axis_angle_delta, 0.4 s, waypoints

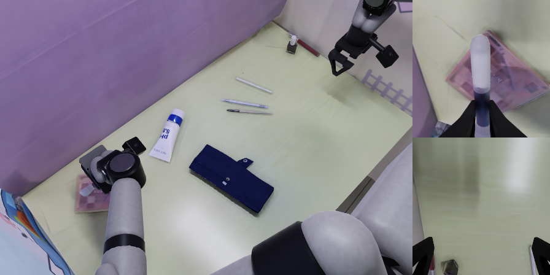R 288 -457 153, 0 0 -100, 0 100 0, 88. L 540 224 79, 33 9 -94, -94 7 -33, 13. Camera 103 303 889, 35 -37 -86, -72 -69 0

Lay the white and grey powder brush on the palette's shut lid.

right position: 0.0 0.0 0.1; rotation: 0.57 -0.79 0.24 0.6; gripper: 9.0
left position: 1.0 1.6 -0.7; rotation: -0.18 -0.32 0.93 2.5; gripper: 0.6
